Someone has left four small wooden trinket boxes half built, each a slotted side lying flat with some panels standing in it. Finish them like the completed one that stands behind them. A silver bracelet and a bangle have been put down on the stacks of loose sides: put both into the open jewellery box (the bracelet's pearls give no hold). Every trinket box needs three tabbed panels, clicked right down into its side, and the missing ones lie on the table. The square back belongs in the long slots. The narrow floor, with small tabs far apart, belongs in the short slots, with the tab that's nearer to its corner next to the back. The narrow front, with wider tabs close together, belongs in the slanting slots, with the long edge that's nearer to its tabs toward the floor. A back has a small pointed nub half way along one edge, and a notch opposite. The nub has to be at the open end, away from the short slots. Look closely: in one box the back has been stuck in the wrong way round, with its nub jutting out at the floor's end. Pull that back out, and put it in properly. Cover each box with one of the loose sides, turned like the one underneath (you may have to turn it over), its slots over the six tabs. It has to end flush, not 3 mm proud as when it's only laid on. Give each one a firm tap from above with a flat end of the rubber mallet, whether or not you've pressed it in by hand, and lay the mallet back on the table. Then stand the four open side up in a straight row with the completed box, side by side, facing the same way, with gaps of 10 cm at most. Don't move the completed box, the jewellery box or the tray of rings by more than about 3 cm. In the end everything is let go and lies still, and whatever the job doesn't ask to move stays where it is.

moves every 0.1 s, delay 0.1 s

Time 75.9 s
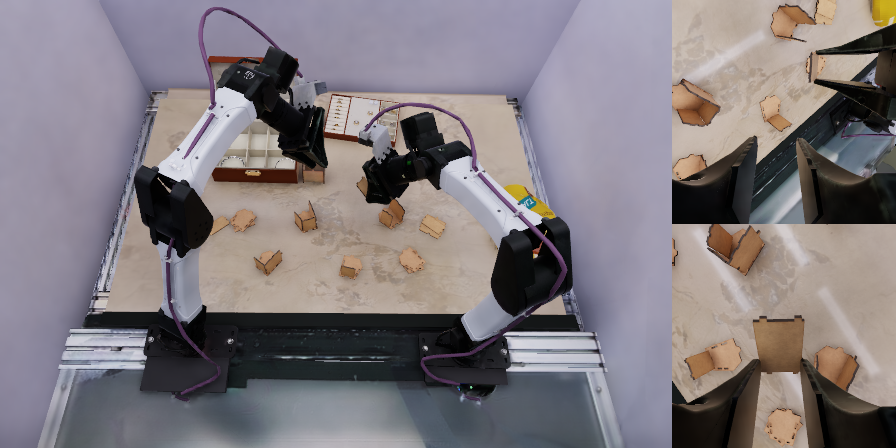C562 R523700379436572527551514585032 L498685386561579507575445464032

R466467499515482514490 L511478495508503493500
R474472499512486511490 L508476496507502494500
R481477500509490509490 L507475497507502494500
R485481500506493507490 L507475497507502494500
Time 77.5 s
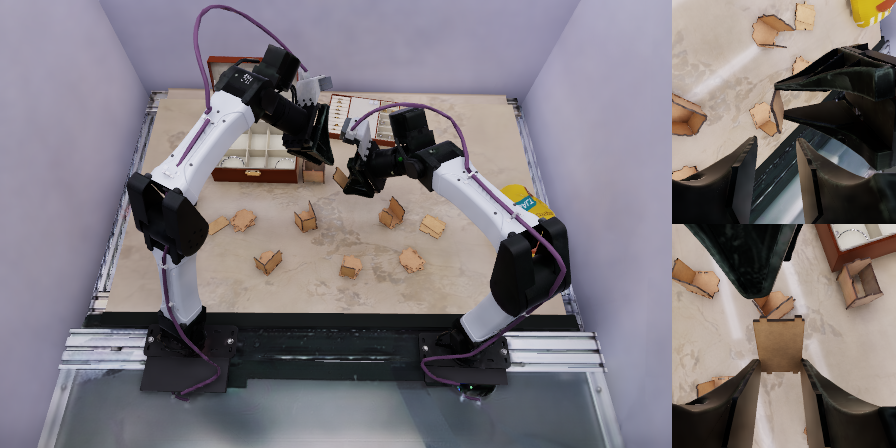C562 R510691379420557522530505595032 L501679385566574511570443458032

L499505501
L499504501
L499505501
L499505501
L499504501
L499504501
L499503501
hold
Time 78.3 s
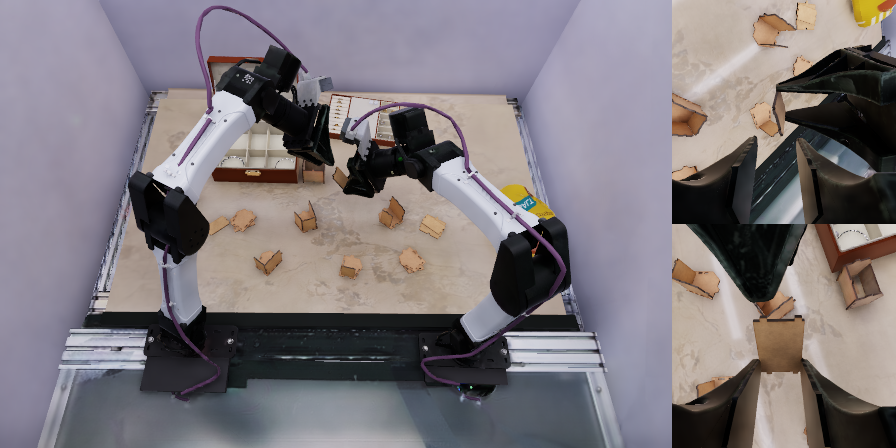C562 R510691379420557522530505595032 L501680385566574510571443458032

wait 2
L500500499499498500500
L501500499497497500500
L501501499496495500500
L501502499495494500500
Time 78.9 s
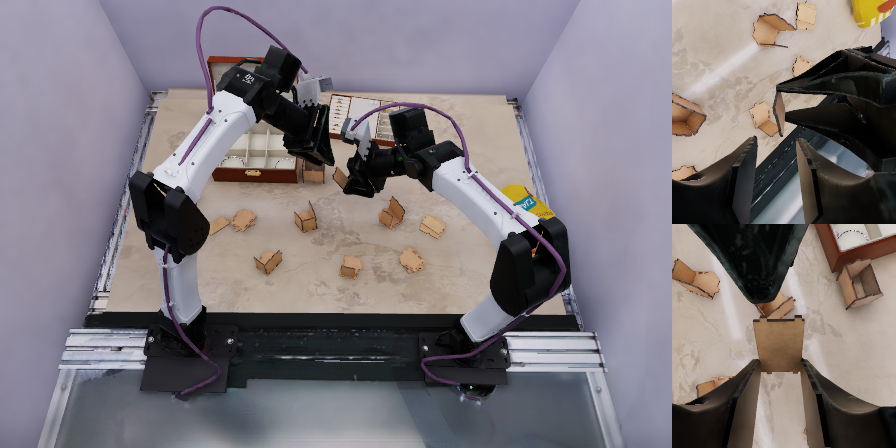C562 R510691379420557522530505595032 L501680385566575510571442460032

L501503499494493501500
L501503499494492501500
L501504499493492501500
L501506499493491501500
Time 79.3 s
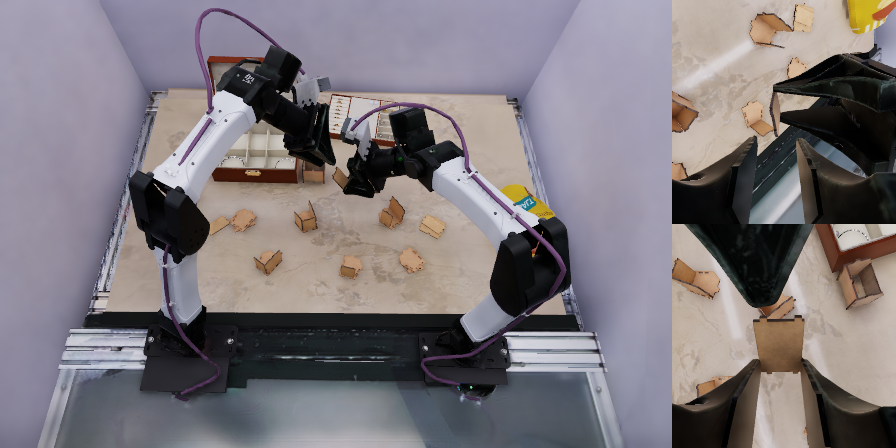C562 R510691379420557522530505595032 L502679385566575510573440467032

L501507499493491501500
L501507499493491502500
L502505500495492501500
L503505502497492501500
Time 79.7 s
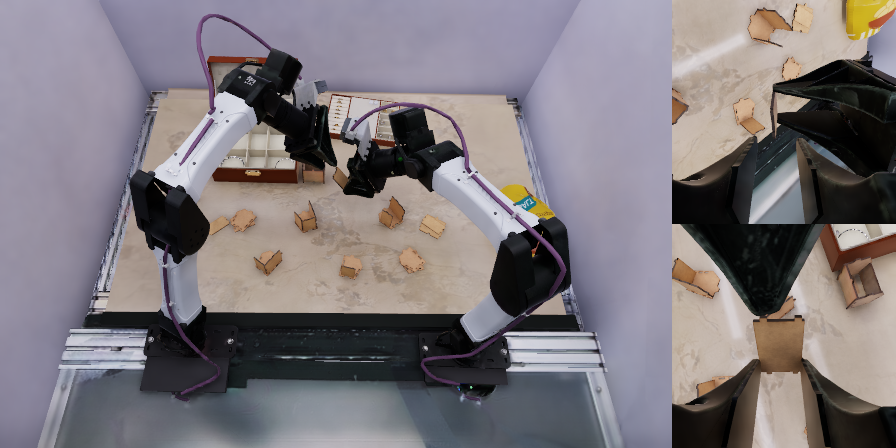C562 R510691379421557522530505595032 L502681384565575509575438477032

L507510501499494501500
L509513500501496501500
L511512497502498501500
L511509496503499501500
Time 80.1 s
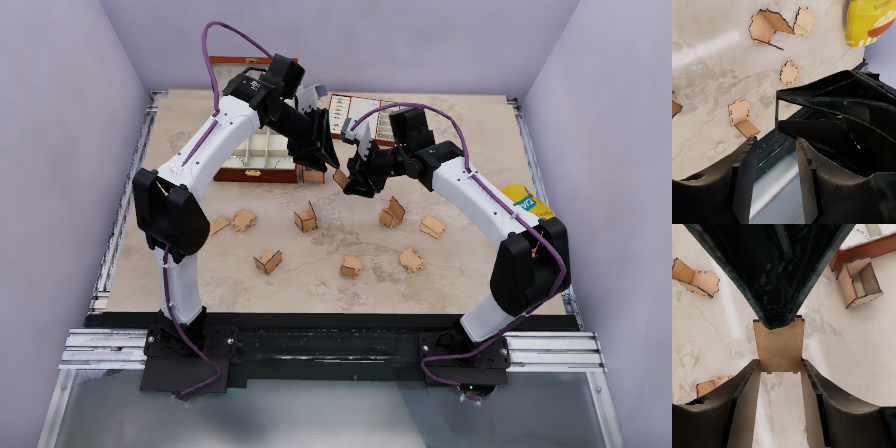C562 R510691379421557522530505595032 L504685384565576508576437483032

L508505495504499501500
L504503495503500502500
L501500496503499502500
L500495497504499501500
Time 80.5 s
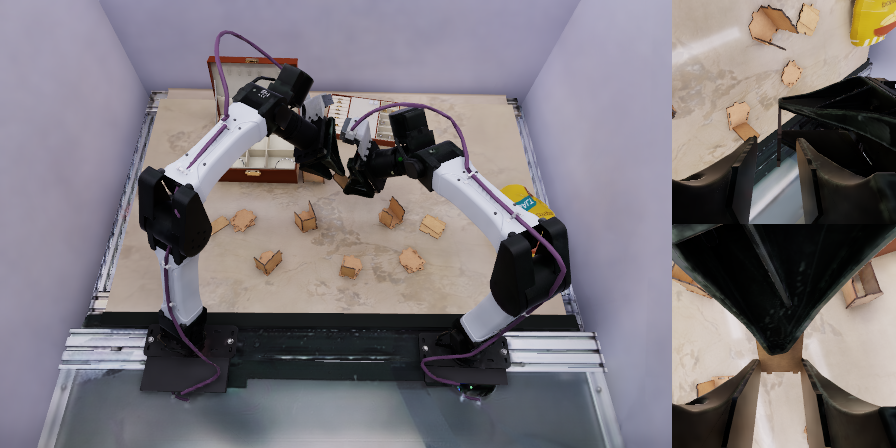C562 R510691379421557522530505595032 L506688383564576507576438484032

L499495498504499501500
L499495497504499501500
L499494497504500501500
L499494497504500501500
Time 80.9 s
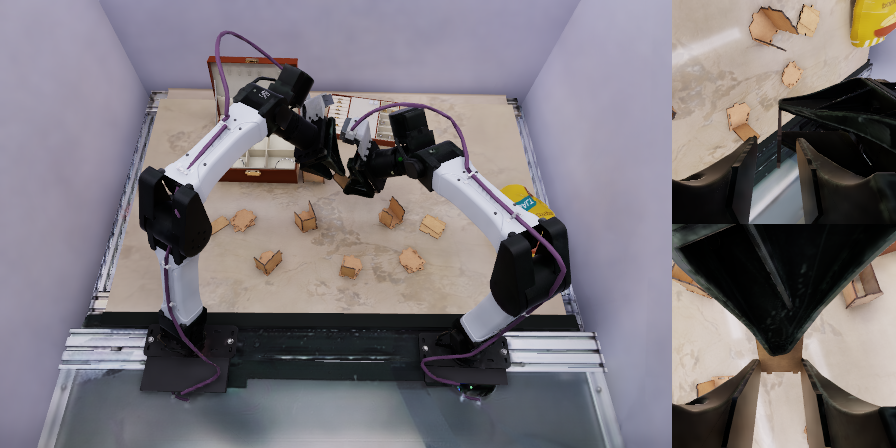C562 R510691379421557522530505595032 L506689383564577507577438484032

L499493497503500500500
L499493498
L499496499
hold
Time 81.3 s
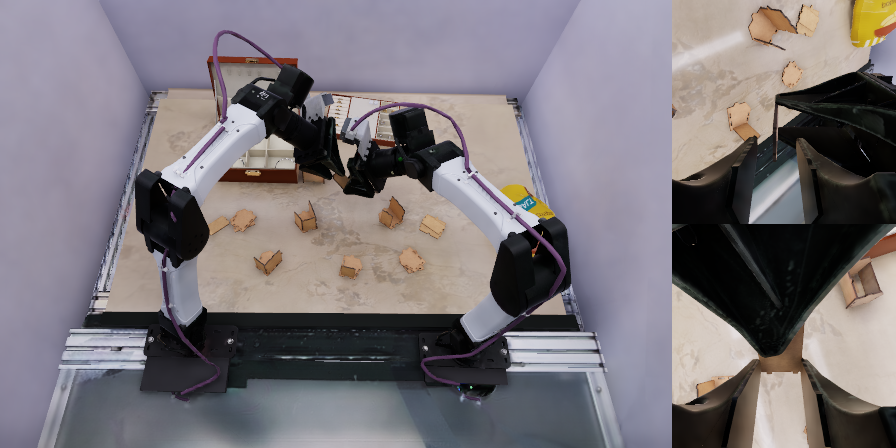C562 R510691379421557522530505595032 L506687382564577509577438482032

L500503501
L500503500
L501502500
L501502501
L501502500
L501502500
L501502500
L500502501
L501502501
L501502500
L501502500
hold
L500502501
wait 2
L500502500500500500468
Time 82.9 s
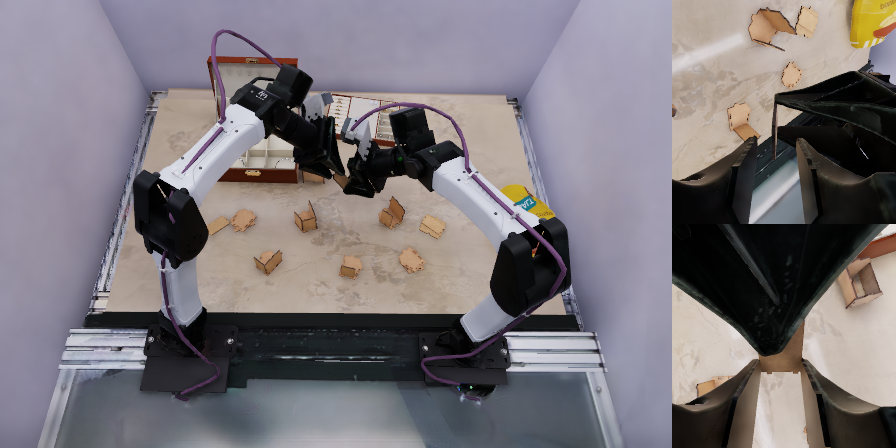C562 R510691379421557522530505595032 L506687382564576510577438482032

L500501500500500500468
L500500500500500500478
hold
hold
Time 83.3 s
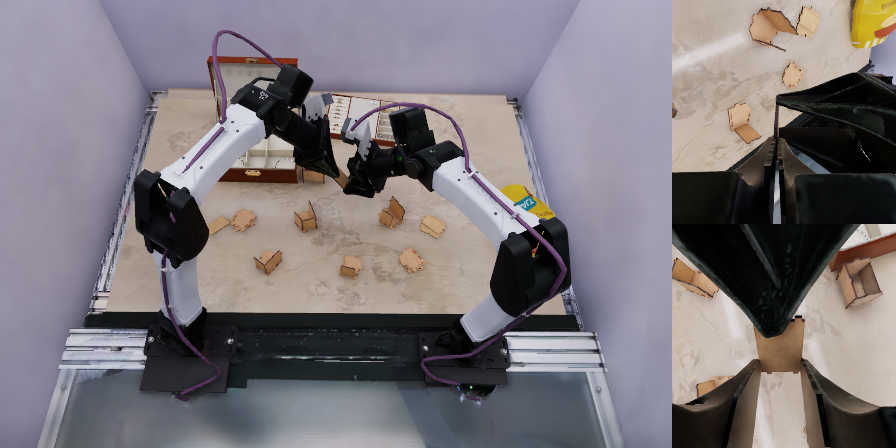C562 R510691379421557522530505595032 L506687382564577510577439482002

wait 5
R500500500500500500520
R500500500500500500520
R500500500500500500519
hold
hold
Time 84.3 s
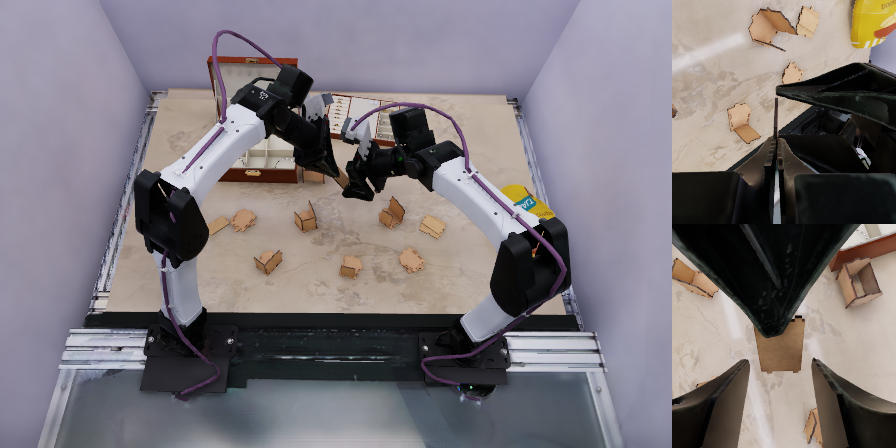C562 R510691379421557522530505595050 L506687382564577510577439482002

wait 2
R500500499
R500501498500499500500
R507497492498498500500
R514494487497497500500
R525484486493500503500
R533474488491502507500
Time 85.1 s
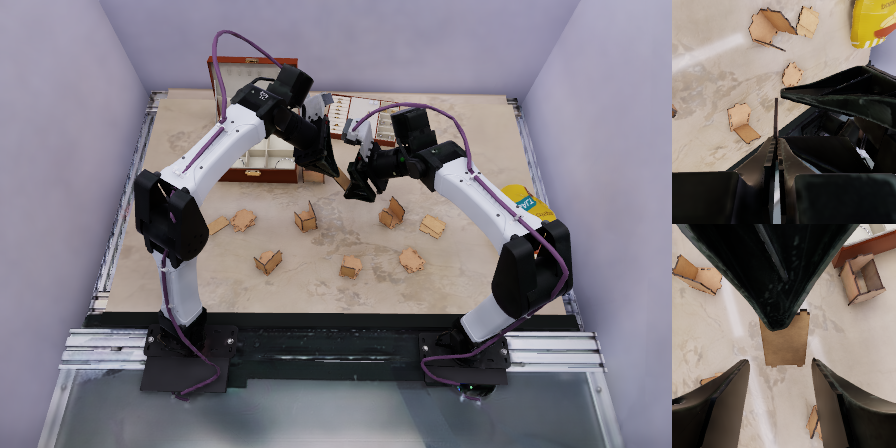C562 R512690378421558521530506595050 L506687382564577510577439482002

R527473502485510514500 L502498501
R517476512479515520500 L503497501500499498499
R510485520468519526500 L508492508499496491499
R508488527460522531500 L514485515498493484499
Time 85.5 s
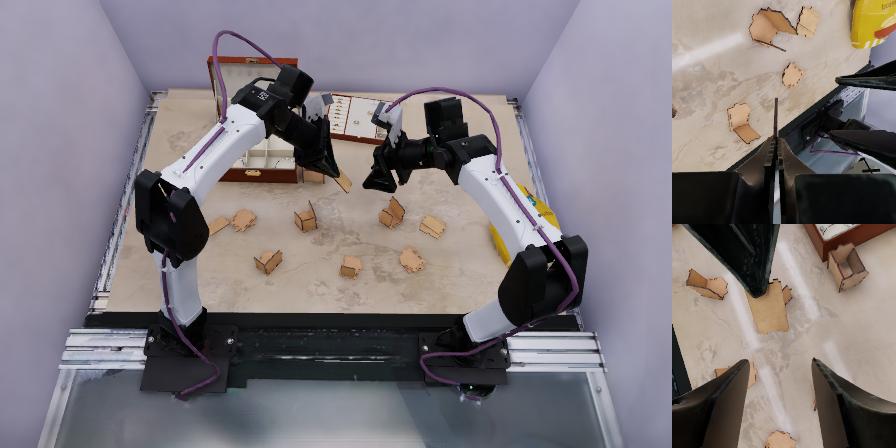C562 R522681380418551526541519589050 L507687382564576510577438483002

R511493535455523534500 L517478527494487473499
R513496539451522536500 L517469538491483463499
R514497539450519536500 L511466547487482458499
R515497538450517537500 L507460550485483455499
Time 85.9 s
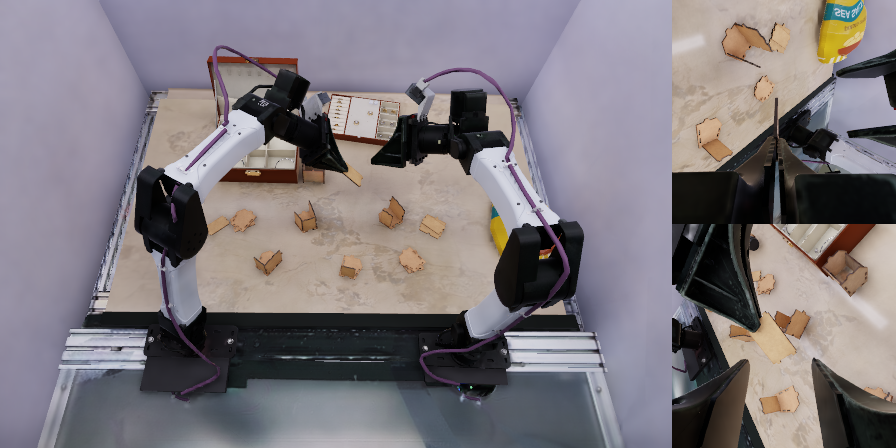C562 R527678390413536533549562561050 L511688388576564511565424499002

R517498537449514537500 L507459548485488457499
R519498538449513537500 L507467545484493460499
R519502536452510534500 L506480540483497467499
R520506535455509531500 L503491536483499473499
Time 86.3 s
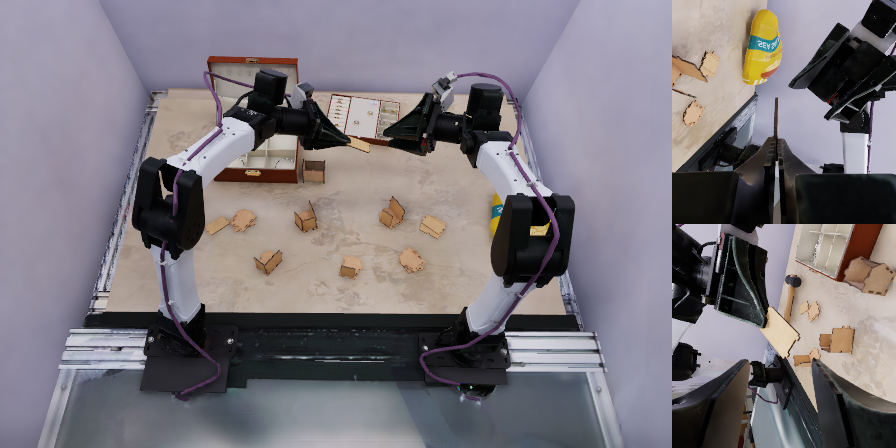C562 R533676403410522537530594518050 L514682402592536517532408523002

R508509530465506523500 L500493530486501479499
R498511526474505517500 L499491526490501483499
R488511517484502510500 L498488521495501487499
R483510512492501505500 L497483519499501490499
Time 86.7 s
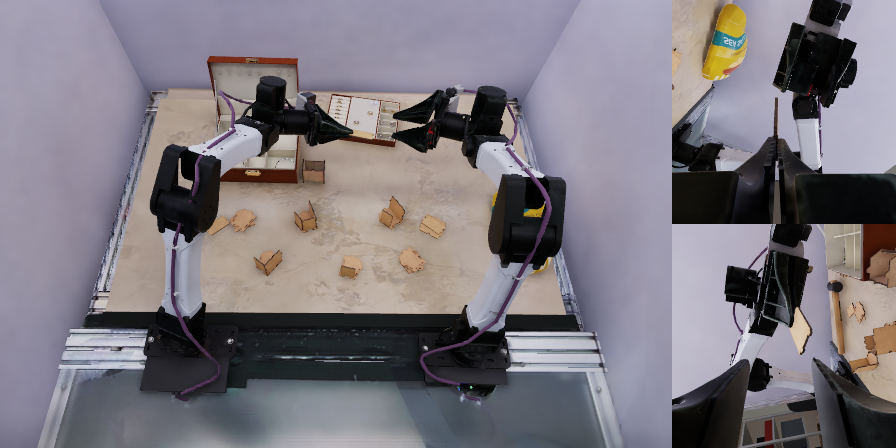C562 R537678411409514540509598484050 L516687410597522513515410542002

R482510507496499502500 L496480516502500492499
R484511505 L496482514503500494499
R491512506 L495486511504499496499
R496514507 L495489509504499497499
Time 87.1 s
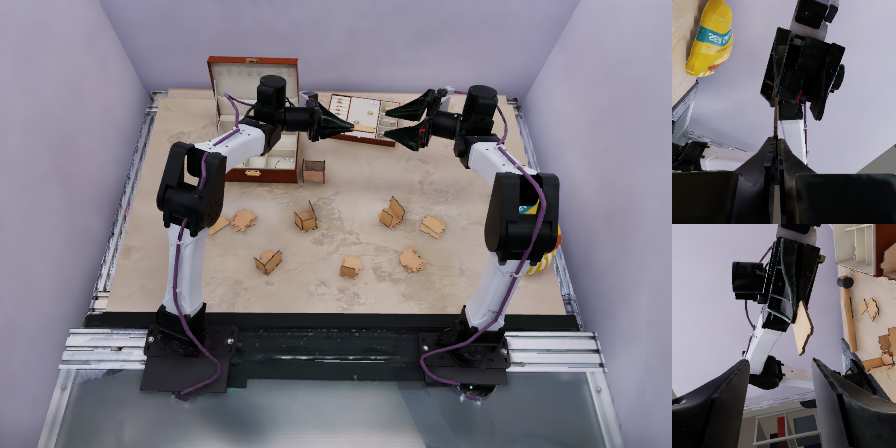C562 R532677412408513538506598481050 L517685413598517512510411545002

R497514507 L494489508504499498499
R497514506 L494489507504499498499
R497514506 L494490507504500498499
R497514506 L494490507504499498499
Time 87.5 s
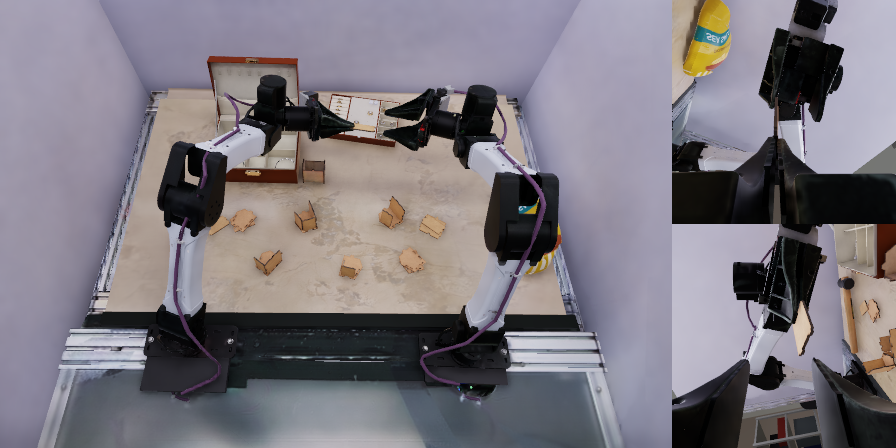C562 R532677412409513539506598481050 L517685413598516511509412546002

R498513505 L495490507504499498499
R498509503 L497494504503499499499
R499502501 L499496501
hold
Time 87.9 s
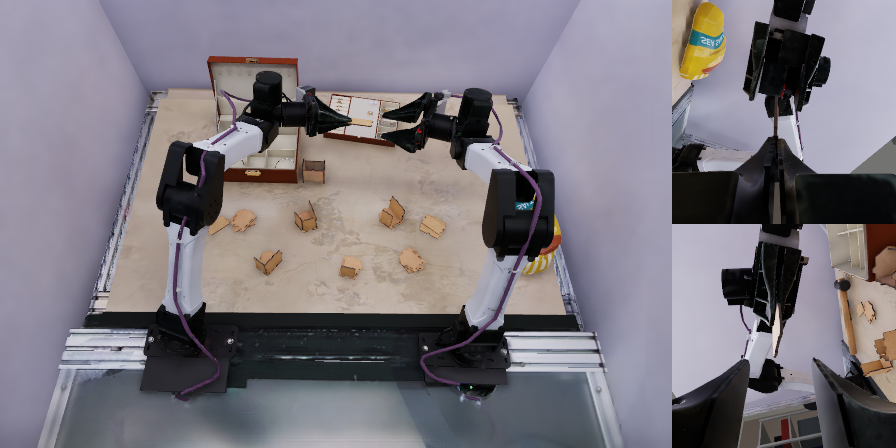C562 R532681413409514539506597478050 L515683416598514513507410543002

hold
hold
hold
R500499499498500501483
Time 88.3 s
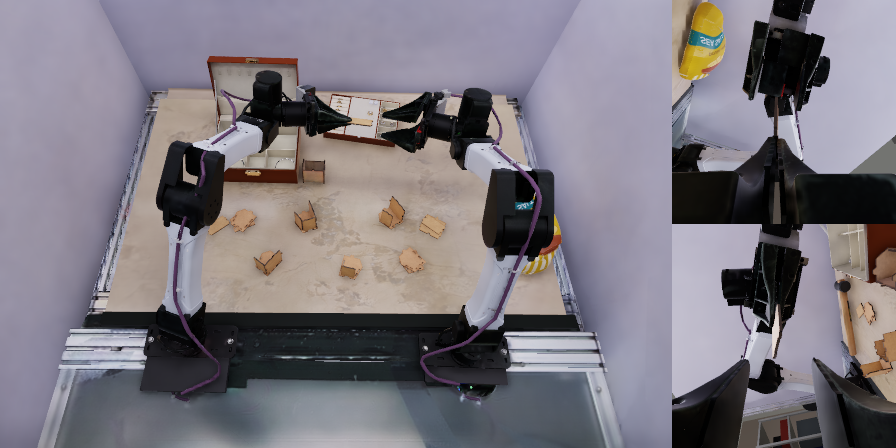C562 R531681413409514539506598479050 L515683416598514513507410543002

R499499499496500502483
R499498499494500503487
R498499499493500503500
R497500499492500503500
